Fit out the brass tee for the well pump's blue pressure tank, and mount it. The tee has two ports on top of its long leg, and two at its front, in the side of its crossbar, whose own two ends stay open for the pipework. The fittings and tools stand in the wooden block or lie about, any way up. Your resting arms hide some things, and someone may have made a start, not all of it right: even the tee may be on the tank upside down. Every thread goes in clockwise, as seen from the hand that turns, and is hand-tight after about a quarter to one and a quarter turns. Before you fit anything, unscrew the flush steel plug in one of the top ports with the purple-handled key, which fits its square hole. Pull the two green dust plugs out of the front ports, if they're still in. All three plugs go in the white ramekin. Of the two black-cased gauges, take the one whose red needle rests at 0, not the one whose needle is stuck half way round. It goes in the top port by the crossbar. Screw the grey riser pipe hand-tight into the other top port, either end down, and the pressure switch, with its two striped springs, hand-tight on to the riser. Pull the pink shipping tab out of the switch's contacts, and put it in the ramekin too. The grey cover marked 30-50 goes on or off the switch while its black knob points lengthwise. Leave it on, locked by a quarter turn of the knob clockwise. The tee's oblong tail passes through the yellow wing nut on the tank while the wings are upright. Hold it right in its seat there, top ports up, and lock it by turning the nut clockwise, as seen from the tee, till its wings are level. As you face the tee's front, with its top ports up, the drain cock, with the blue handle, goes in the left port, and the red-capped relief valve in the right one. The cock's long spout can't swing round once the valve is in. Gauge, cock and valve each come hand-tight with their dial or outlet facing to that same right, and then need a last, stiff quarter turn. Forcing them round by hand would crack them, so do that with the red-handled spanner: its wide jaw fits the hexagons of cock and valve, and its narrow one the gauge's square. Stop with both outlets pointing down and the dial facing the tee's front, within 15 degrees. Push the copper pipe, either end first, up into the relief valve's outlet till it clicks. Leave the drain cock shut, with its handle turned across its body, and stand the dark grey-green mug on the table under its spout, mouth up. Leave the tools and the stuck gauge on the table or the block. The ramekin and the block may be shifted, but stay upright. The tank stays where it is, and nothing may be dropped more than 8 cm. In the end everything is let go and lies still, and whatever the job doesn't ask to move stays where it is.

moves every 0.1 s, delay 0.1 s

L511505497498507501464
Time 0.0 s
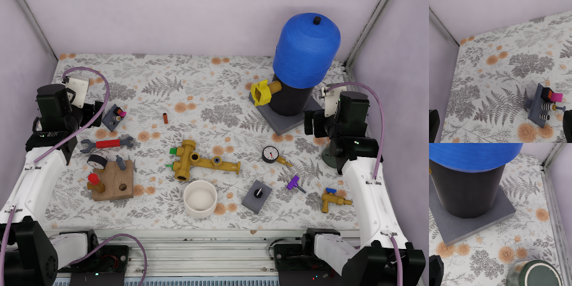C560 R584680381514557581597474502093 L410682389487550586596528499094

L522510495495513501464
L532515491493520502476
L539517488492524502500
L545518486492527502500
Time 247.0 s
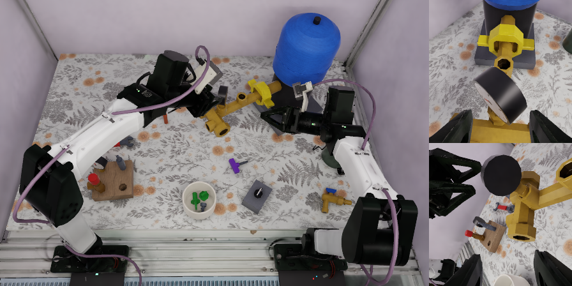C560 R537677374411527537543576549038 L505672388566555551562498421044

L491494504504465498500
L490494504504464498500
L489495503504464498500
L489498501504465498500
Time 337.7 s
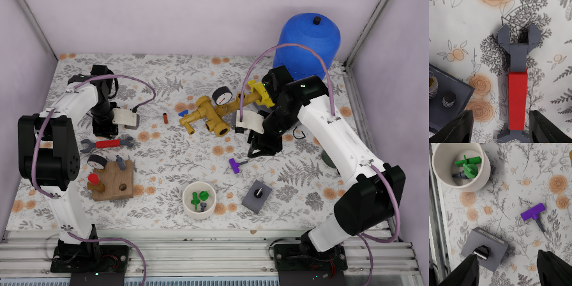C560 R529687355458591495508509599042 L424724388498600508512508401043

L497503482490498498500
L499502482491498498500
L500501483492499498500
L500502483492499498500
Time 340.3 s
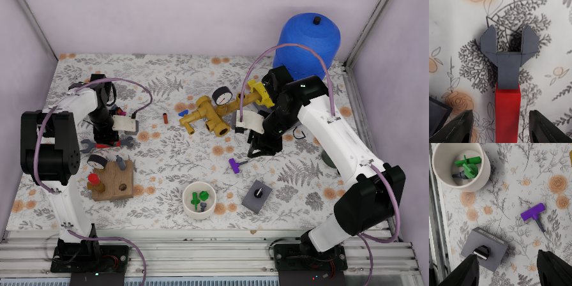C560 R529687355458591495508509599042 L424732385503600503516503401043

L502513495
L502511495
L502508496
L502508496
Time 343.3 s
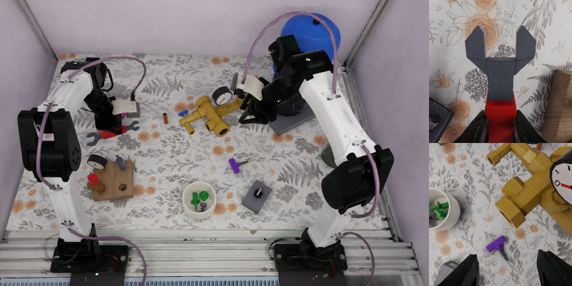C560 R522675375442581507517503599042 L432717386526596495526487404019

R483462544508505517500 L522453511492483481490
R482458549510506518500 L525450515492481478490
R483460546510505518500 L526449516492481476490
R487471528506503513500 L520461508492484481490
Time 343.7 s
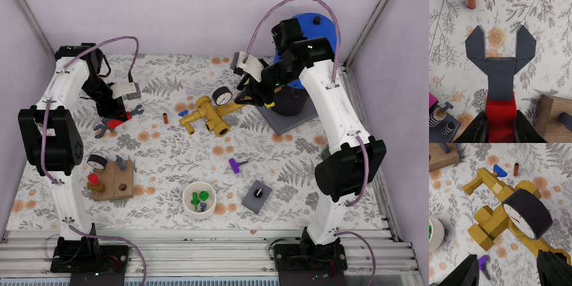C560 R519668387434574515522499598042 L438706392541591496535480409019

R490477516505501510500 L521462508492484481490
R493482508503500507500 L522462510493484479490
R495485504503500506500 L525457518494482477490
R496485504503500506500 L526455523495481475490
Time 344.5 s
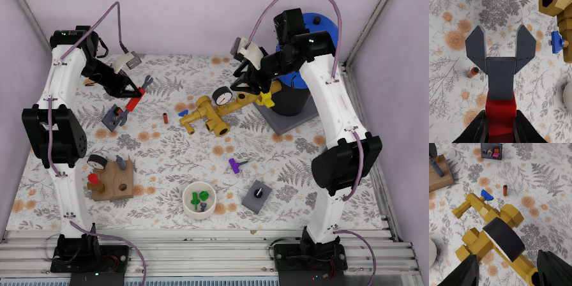C560 R516663392428567519524498597042 L450690402571571506549458424019

R499497501 L529458533500483471490
L528458531500483471490
L528455526501485472490
L530445523505486472490
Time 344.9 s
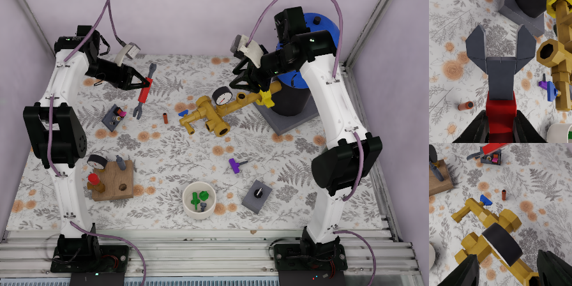C560 R516661393427566520524497597042 L455690411582555516552441438019

L530437519508487473490
L529436517508488474490
L526439516508489475490
L524442517508490475490
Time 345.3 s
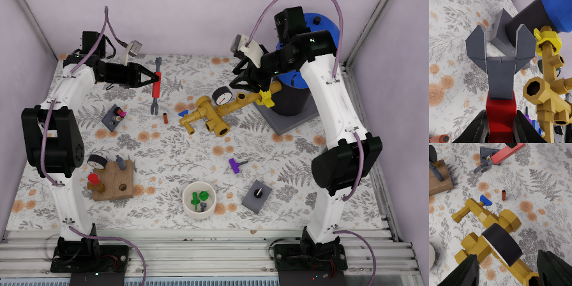C560 R516661393427566520524497597042 L462687415588540527548429448019

L522449514507490476490
L522451512506490477490
L523456510506490477490
L523459510506489478490
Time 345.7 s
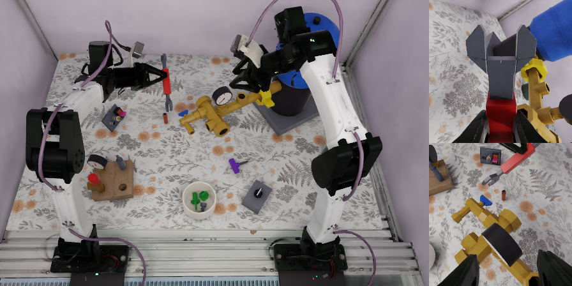C560 R516661393427566520524497597042 L468688417590525535539418458019

L516457510508491483490
L513460510508491485490
L509464510508491487490
L508474508506491488490
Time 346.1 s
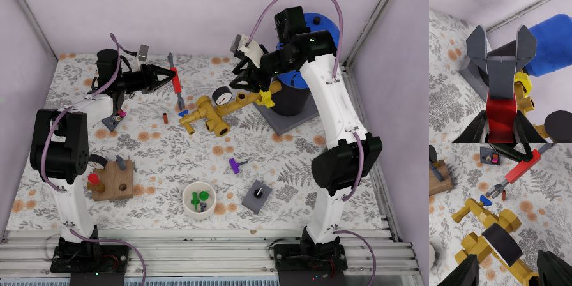C560 R516661393427566520524497597042 L474686418590513541530412463019

L509479507505493490490
L508480507505494492490
L505483508505494494490
L504488506504495495490
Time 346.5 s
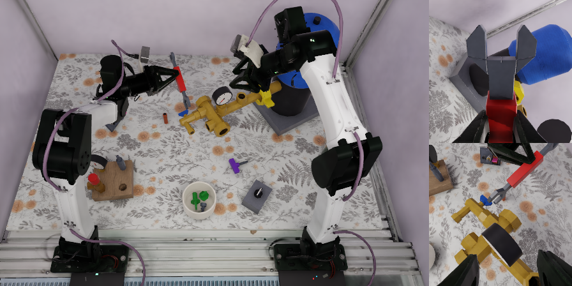C560 R516661393427566520524497597042 L476686417589507544525410464019

L504491506503495495490
L505491505503496495490
L504489506504496496490
L503486507505496497490
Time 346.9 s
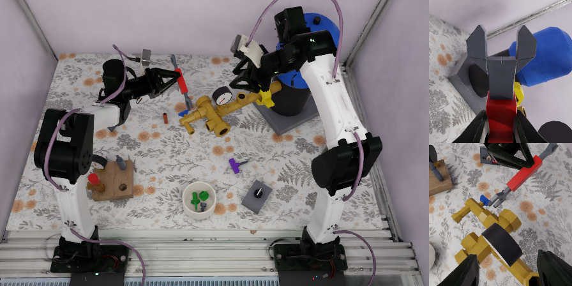C560 R516661392427566520524497597042 L477688417589506545523409467019

L501483507506496497490
L501483507506496497490
L501483507506497497490
L501484507506497498490
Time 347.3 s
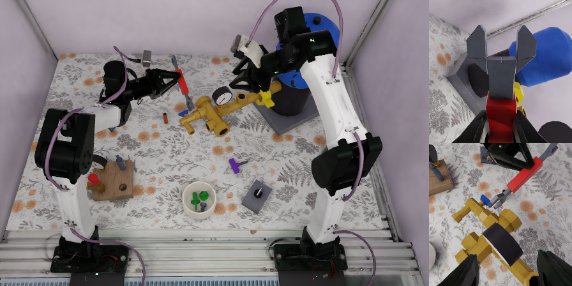C560 R516661392427566520524497597042 L478688417589506546523408467019

L501485506505497498490
L500487505504498499490
L500490504503499499490
L500491503
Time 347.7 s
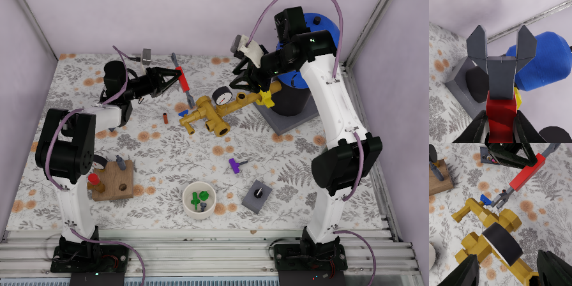C560 R516661392427566520524497597042 L478686418588503548522409465019

L500492503
L500494502
L500497501
hold
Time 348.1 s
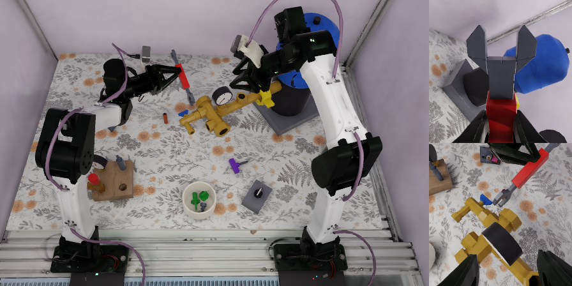C560 R516661392427566520524497597042 L478684418588502548522410463019

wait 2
L495496500503497498490
L491491500506495496490
L488495497506493495490
L487502493504492495490
L491511489501494496490
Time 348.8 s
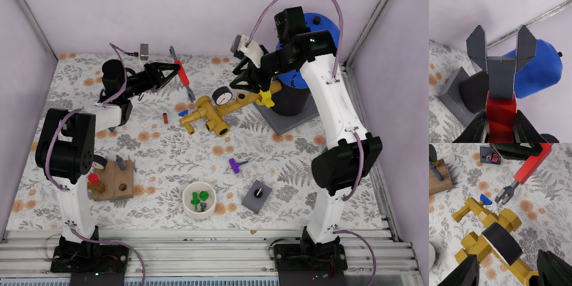C560 R516661392427566520524497597042 L477681419586497550521411459019

L494510488500495497490
L496505490501496498490
L497504490500497499490
L498503490
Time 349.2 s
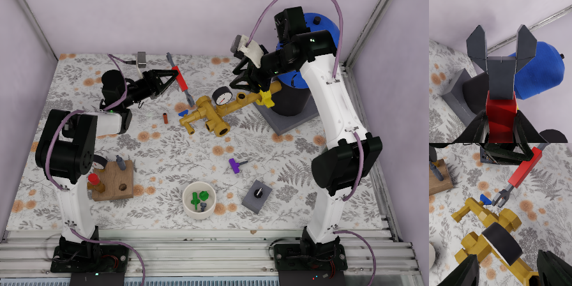C560 R516661392427566520524497597042 L476685417584495554520411460019

L500503490
L502502488
L503501488
L502500488
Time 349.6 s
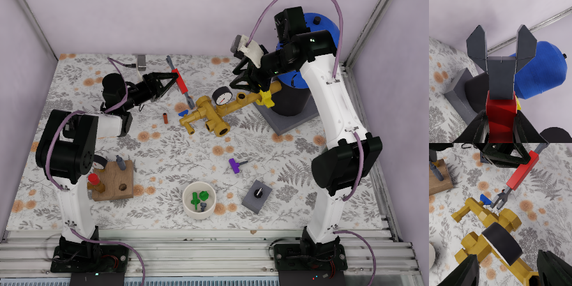C560 R516661392427566520524497597042 L476687415584495555521410461019

L501499490
L500497491
L499496492
L499496492
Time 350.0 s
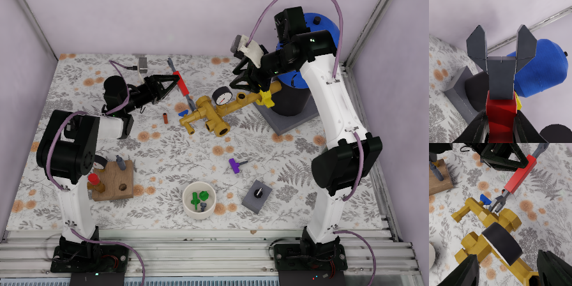C560 R516661392427566520524497597042 L477688415584495555521410461019

L499496492
L499496492
L499495493
L500491495
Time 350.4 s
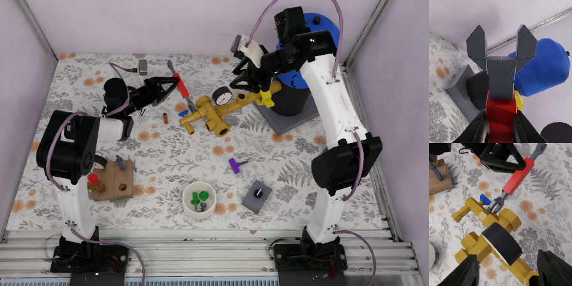C560 R516661392427566520524497597042 L476689414583496556521410462019

L501492497
L500495499
hold
L499502501
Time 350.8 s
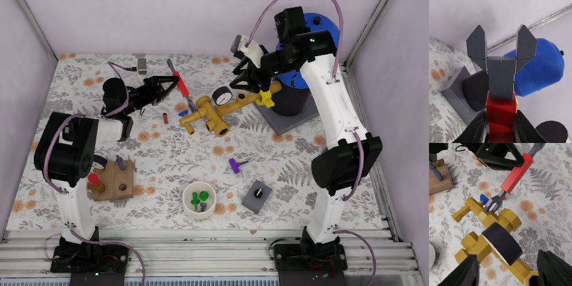C560 R516661392427566520524497597042 L477686412583494555520411460019

L499503501
L499503501
L499502501
L499502501
L500502501
L500502501
L500502501
L500502501
L500502500
L500502500
L500503499
L501503498
L501504497
L502504497
L502503496
L502502496
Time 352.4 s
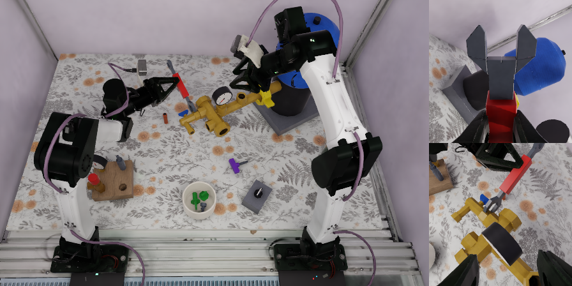C560 R516661392427566520524497597042 L477687412583495555521410461019

L503501497
L503499497
L503499497
L503498497
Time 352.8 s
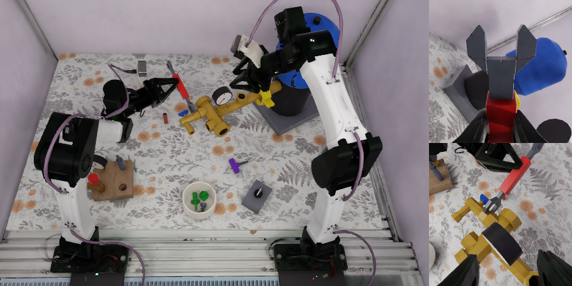C560 R516661392427566520524497597042 L476688412583495556521410462019

L503499497
L503499498
L503499498
L502500498
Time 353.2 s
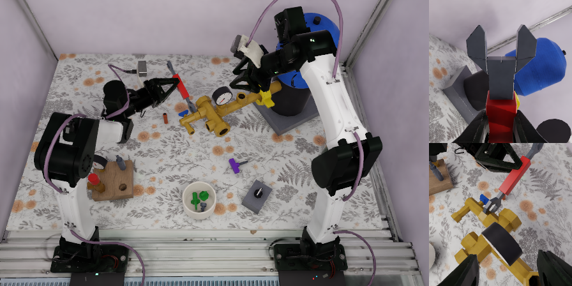C560 R516661392427566520524497597042 L477687412583495556521410461019

hold
hold
hold
hold
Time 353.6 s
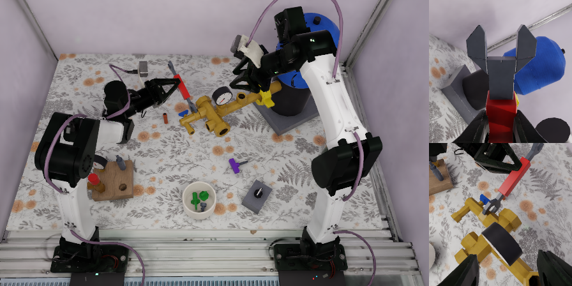C560 R516661392427566520524497597042 L477687411583495556520410461019

L500500499
L500501498
L501501497
L502502496
L503503495
L505504494
L506505494
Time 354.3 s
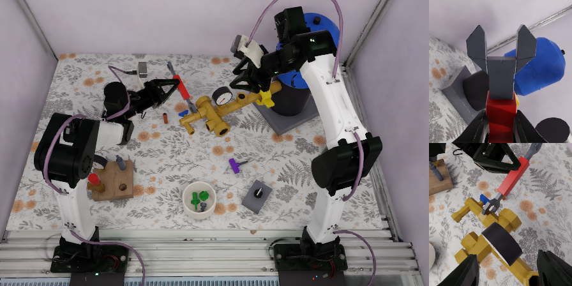C560 R516661392427566520524497597042 L477687411582494557521411460019

L507506494
L505505495
L503503496
L503503496
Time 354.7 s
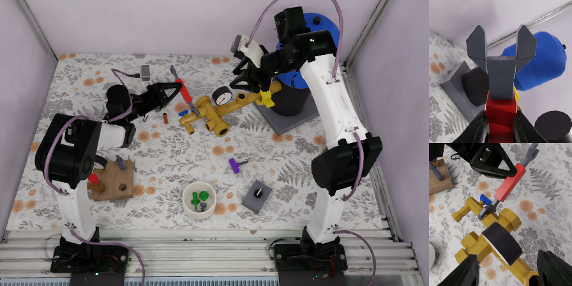C560 R516661392427566520524497597042 L479689408583495555520410461019

L503504496
L502503498
L502502499
L502503499
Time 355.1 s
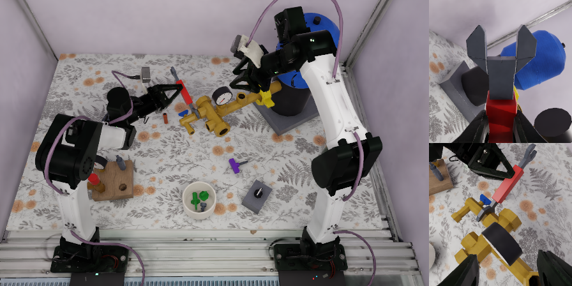C560 R516661392427566520524497597042 L479689407583494555520411460019

L502503500
L502503500
L502503500
L502503500
L502503500
L501503499
L501503499
